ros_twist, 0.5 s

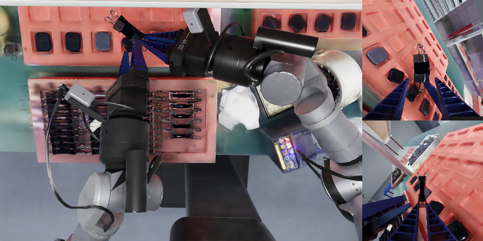R 404 168 199, 24 93 -28, 66 -37 -65, 14. L 382 196 216, 88 6 -47, 43 -53 73, 51. Camera 368 92 788, -22 0 -97, 1 -100 0

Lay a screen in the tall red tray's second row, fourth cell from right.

right_twist: {linear: {x: 0.001, y: -0.001, z: 0.000}, angular: {x: 0.00, y: 0.00, z: 0.00}}
right_gripper: {position: 0.000}
left_twist: {linear: {x: 0.034, y: 0.006, z: -0.017}, angular: {x: -0.02, y: 0.00, z: 0.00}}
left_gripper: {position: 0.051}
